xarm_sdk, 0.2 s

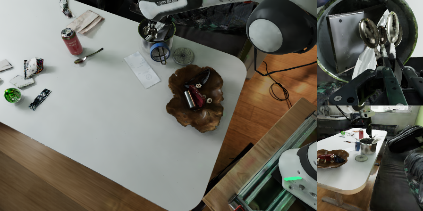R 818 -27 142, 28 -11 -95, 85 48 19, 12. Camera 205 448 803, 35 -29 -89, -65 -76 -1
arm.set_servo_cartesian([817.9, -27.3, 141.5, 168.6, 13.1, 117.0])
arm.set_gripper_position(117)

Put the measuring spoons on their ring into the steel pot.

arm.set_servo_cartesian([823.2, -25.7, 132.9, 168.2, 11.3, 115.8])
arm.set_gripper_position(0)
